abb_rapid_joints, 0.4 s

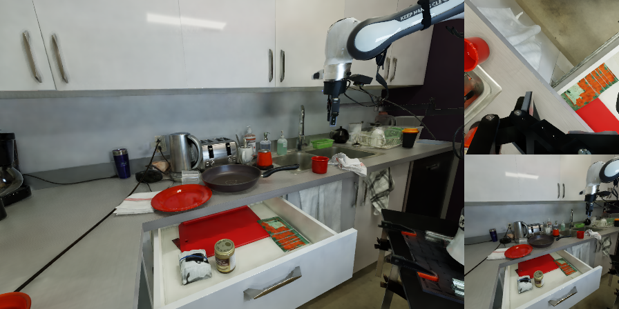R joints -4 -29 -7 -133 -12 108 -16, 405 -123 301, 3 -14 -99, -17 97 -15, 88. Camera 359 716 375, 51 -83 -23, -86 -51 -6
MoveAbsJ [-4.1,-29.0,-6.9,-133.0,-12.1,107.9,-16.2], vmax, fine, tool0;
g_MoveTo 88.1;

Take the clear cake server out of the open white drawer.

MoveAbsJ [-0.2,-26.2,-6.7,-140.2,-9.9,117.6,-20.0], vmax, fine, tool0;
g_MoveTo 81.0;
